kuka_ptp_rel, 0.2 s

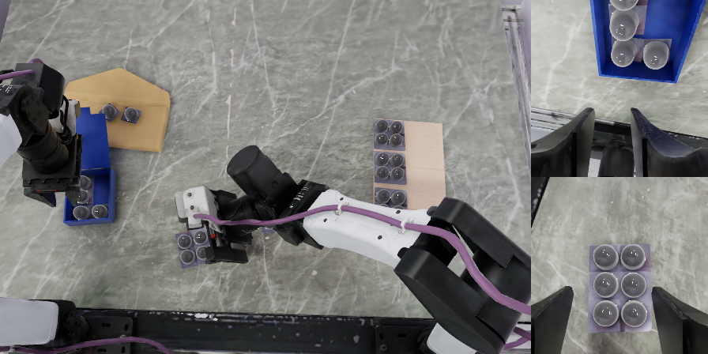R joints 54 107 54 6 -44 -33, 165 89 58, -26 81 -52, 96 27 -4, 67. L joints 1 89 63 -65 -9 -6, 222 330 98, -2 13 -99, 12 -98 -14, 29. Camera 15 -10 833, 33 0 -94, 3 -100 1

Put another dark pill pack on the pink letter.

R: PTP_REL {A1 -0.03, A2 -0.08, A3 0.15, A4 -0.52, A5 -0.03, A6 -0.01}
R: GRIP(67.6)
L: PTP_REL {A1 0.00, A2 0.00, A3 0.00, A4 0.15, A5 0.00, A6 0.00}
L: GRIP(28.6)
